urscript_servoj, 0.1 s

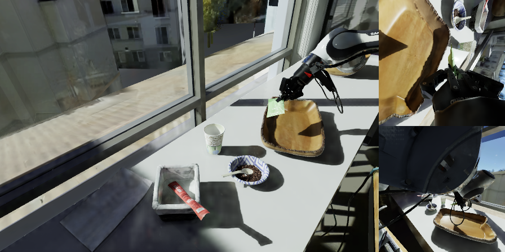R joints -116 71 78 -114 -34 129 17, 494 -349 173, 46 48 -75, 55 51 66, 13. Camera 333 566 645, 48 -67 -56, -83 -55 -7
servoj([-2.0238, 1.2344, 1.3543, -1.9843, -0.5947, 2.2492, 0.3004])
rq_move(218)

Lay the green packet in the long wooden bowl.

servoj([-1.9817, 1.3066, 1.3391, -1.7690, -0.5376, 2.1171, 0.1386])
rq_move(255)
